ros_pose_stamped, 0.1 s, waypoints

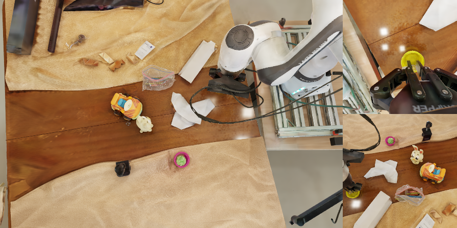R 300 26 59, -10 0 -100, 96 -26 -9, 18. Camera 525 344 974, -1 -21 -98, -100 5 0
pose: {position: {x: 0.3001, y: 0.0262, z: 0.0586}, orientation: {x: -0.793, y: -0.607, z: 0.039, w: 0.030}}
gripper: {position: 0.0179}

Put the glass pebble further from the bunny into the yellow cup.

pose: {position: {x: 0.3021, y: 0.0261, z: 0.0346}, orientation: {x: -0.795, y: -0.605, z: 0.040, w: 0.025}}
gripper: {position: 0.0002}
